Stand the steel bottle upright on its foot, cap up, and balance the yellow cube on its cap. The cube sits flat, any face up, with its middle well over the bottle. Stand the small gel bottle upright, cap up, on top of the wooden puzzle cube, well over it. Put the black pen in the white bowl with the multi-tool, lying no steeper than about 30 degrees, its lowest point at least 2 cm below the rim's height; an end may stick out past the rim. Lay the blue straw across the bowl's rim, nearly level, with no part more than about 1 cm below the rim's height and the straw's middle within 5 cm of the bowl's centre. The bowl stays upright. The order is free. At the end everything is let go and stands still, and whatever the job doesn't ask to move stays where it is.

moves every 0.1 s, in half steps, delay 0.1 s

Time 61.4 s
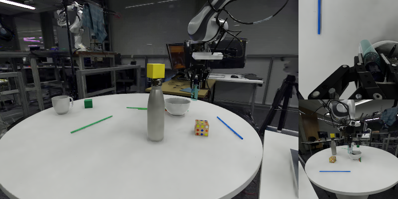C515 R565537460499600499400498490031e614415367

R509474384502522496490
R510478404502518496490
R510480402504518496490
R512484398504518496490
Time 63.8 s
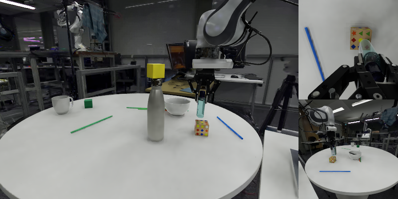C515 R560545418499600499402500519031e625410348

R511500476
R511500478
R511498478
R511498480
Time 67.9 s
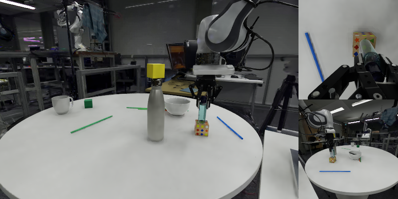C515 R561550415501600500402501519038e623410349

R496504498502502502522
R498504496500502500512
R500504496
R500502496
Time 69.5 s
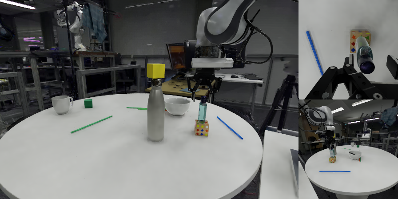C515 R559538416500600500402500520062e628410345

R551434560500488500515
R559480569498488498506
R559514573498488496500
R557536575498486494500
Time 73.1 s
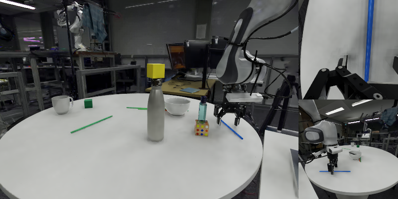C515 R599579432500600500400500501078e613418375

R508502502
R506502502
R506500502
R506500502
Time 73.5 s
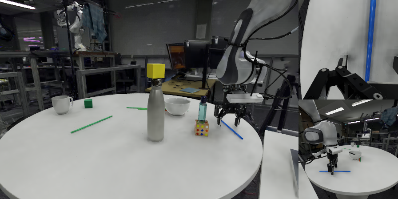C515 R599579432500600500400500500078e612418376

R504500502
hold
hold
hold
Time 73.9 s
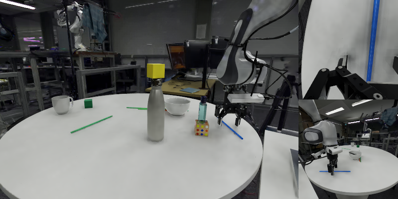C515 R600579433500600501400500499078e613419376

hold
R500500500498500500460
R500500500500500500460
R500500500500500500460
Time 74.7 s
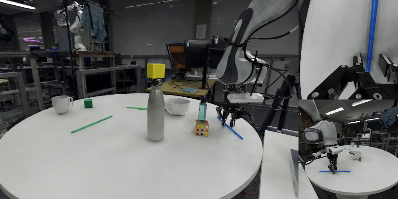C515 R600579433500600501400500499024e613418376

R506498496498502500476e502498496
R506498494498502500486
R506498494498500500493
R506498494498500500493
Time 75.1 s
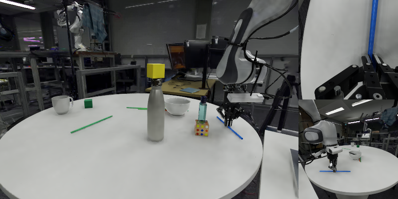C515 R600579433500600501400500499007e613418375

R506498494498500500493
R504498494
R504498494
R504498494
R504498494
R502474494
R500450494
R484410505
R463376518
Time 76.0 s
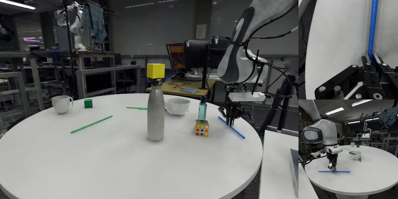C515 R602576433501600499400501499007e615417372

R439382533
R424402547
R418428555
R440460543
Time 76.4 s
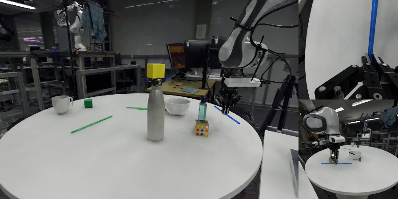C515 R593561438498600500400498498007e621413363

R438474549
R434480555500502494493
R423480565500502494493
R436486555500502494493
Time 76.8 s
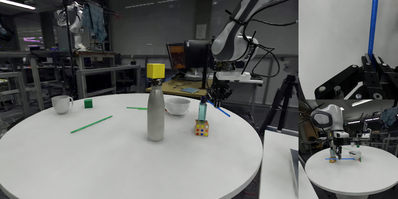C515 R585556444497600500400498498007e619413364

R431488559500502494493
R427488561498504494493
R419484569498504496493
R431488557
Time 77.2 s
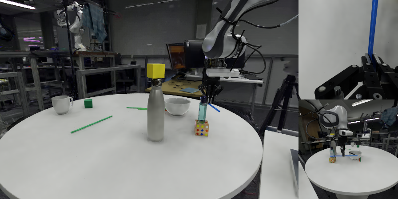C515 R577554451499600500400499498007e615415367

R427488559
R423488561
R413484566
R426488555
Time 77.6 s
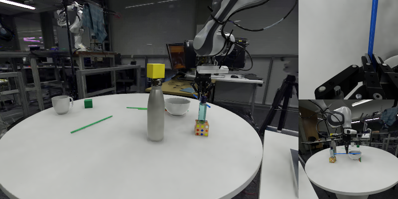C515 R569551458499600500400499497007e611417371

R423490557
R419494561
R415492566
R425496557
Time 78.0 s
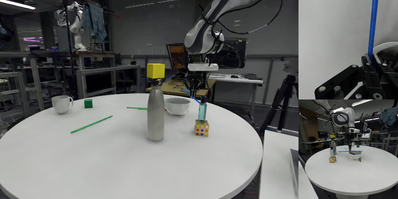C515 R560549465499600500400499497007e606420375

R432502551
R438508545
R442508542
R446508538
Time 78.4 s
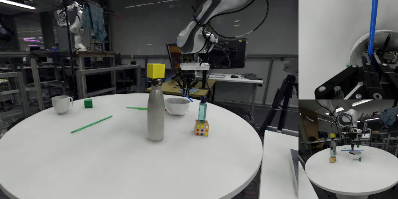C515 R553550471499600500400499497007e602424380

R457506530
R461506526
R463506522
R465506521
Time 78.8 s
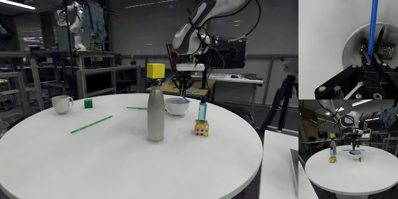C515 R550551474499600500400499497007e599427382

R467506519
R467506517
R469506515
R471506513
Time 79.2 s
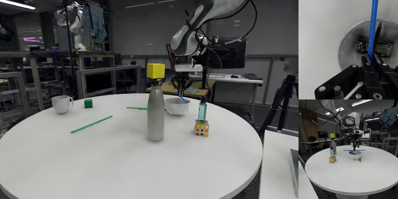C515 R548552476499600500400499497007e598428384

R473506513
R476502511
R478500509
R478498507
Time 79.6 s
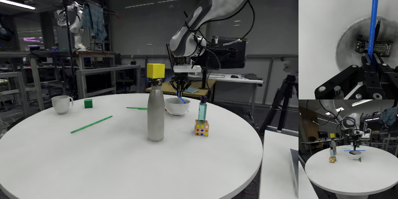C515 R547553476499600500400499497007e597429385

R480498507
R480498505
R482498505
R488500503
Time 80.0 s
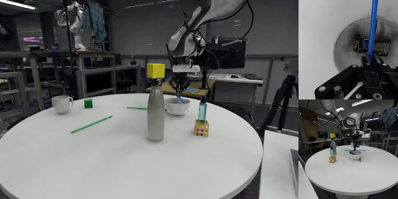C515 R546553477499600500400499499007e596430385

R496500504
hold
hold
R504500500
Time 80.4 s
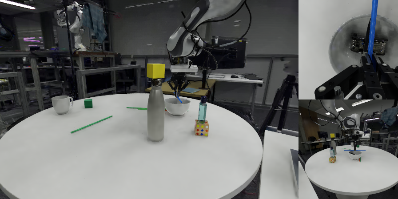C515 R544553477499600500400499500007e596430386

R504498500
R504498500
R504498500
R504498500
R504498500
R504498500
R504498500
R504498500
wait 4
R498506506
R493514512
R491520514
R491526514
R489528514
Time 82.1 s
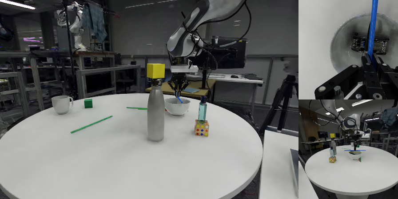C515 R545554478500600500400500500007e595431386

R489528512
R489524512
R489520512
R489518512
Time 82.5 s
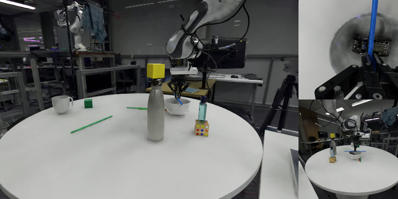C515 R545556478501600499400501500007e594432387

R487516511
R487514511504500502521
R487512511504500502521
R487510511504500502520
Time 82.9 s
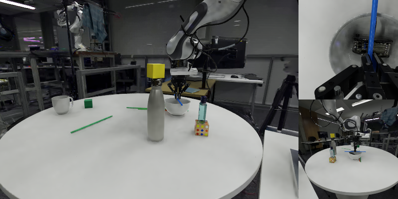C515 R545557478501600499400501500017e594433387

R487510511504500502511
R487510511
R488510509
R492508508
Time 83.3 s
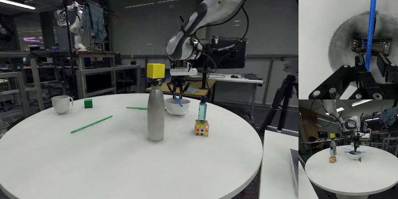C515 R544557479501600500400501499028e594433388

R494506504
hold
hold
hold
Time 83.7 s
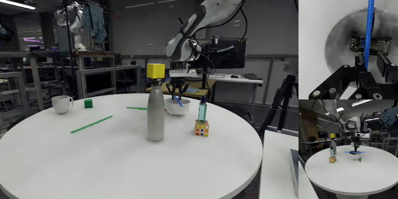C515 R543558479501600500400501499028e593434388

hold
R500476498
R500454498
R502416496498500500540
R506382490498500500540
R511366488496500500540
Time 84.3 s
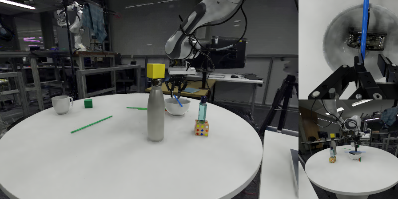C515 R541552481499600501400499500040e595432387

R517366485496500498540
R519392483496498496537
R519418485498498496528
R517446485498500496519
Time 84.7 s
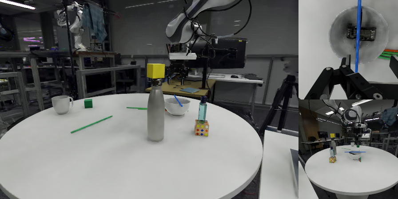C515 R541534481498600501400498499078e598427383

R517462487498500496509
R517476487496500494500
R515482487496500494500
R515488489496500494500
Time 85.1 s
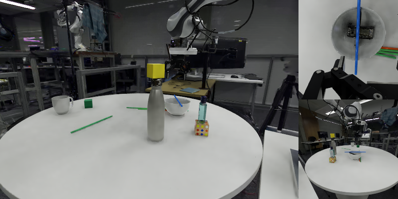C515 R542531481498600501400498500087e600426381

R515490489
R515490489
R513490489
R510490490
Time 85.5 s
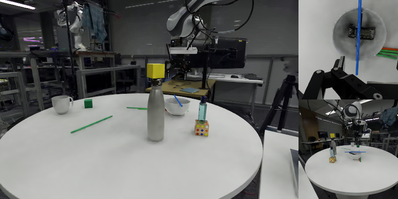C515 R542530480499600500400499500087e600426381

R506492492
R502494494
R502498496
hold
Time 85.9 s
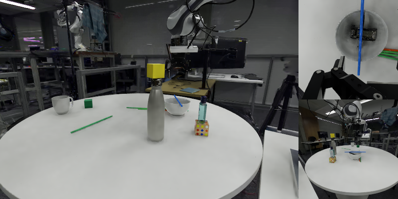C515 R543529480501600500400501500087e600425381

hold
hold
hold
R500504498
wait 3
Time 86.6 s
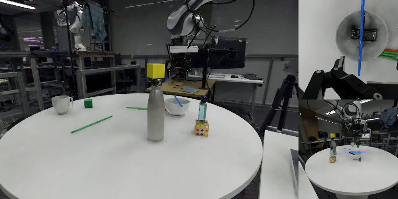C515 R544529479501600500400501500087e600425380

hold
hold
hold
hold
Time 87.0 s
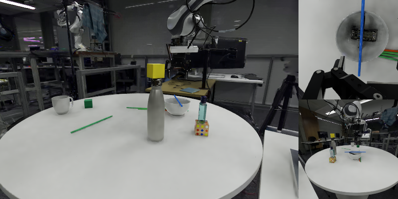C515 R543529479501600499400501500087e600425380

hold
hold
hold
hold
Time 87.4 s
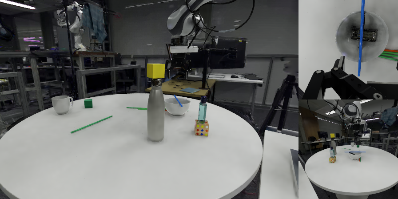C515 R543529479501600499400501500087e600425380

hold
hold
hold
hold
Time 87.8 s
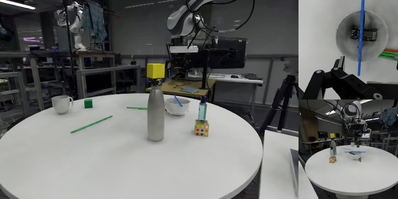C515 R543529479501600500400501500087e600425380

done
